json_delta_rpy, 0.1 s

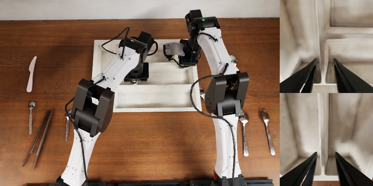R 502 -156 46, 1 18 -98, 100 0 1, 45. L 432 36 30, 4 0 -100, 0 -100 0, 43. Camera 30 35 886, 37 -2 -93, -2 -100 1

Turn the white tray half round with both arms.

{"right": {"position": {"x": 0.7, "y": 0.2, "z": 0.8}, "rotation": {"roll": 0.1, "pitch": -0.3, "yaw": 0.0}}, "left": {"position": {"x": 0.0, "y": -0.2, "z": 0.4}, "rotation": {"roll": 0.0, "pitch": -0.1, "yaw": -0.1}}}
